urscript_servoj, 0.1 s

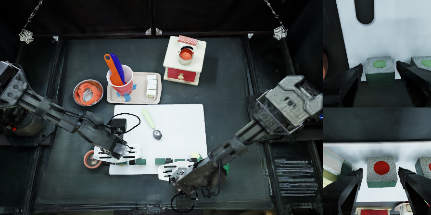R joints 33 30 3 -19 71 -47, -165 -95 28, 39 -1 -92, 0 100 -1, 49. L joints -22 18 18 -1 52 -113, -160 113 27, -1 0 -100, 1 -100 0, 48. Camera -309 -28 843, 40 -1 -91, -2 -100 0
servoj([0.5816, 0.5230, 0.0500, -0.3385, 1.2426, -0.8232]) # right
rq_move(50) # right
servoj([-0.3838, 0.3120, 0.3185, -0.0119, 0.9097, -1.9763]) # left
rq_move(54) # left

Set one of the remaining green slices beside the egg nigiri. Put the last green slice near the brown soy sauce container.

servoj([0.5803, 0.4857, 0.0247, -0.3303, 1.3014, -0.8416]) # right
rq_move(49) # right
servoj([-0.3848, 0.2682, 0.2952, -0.0092, 0.9785, -1.9736]) # left
rq_move(50) # left
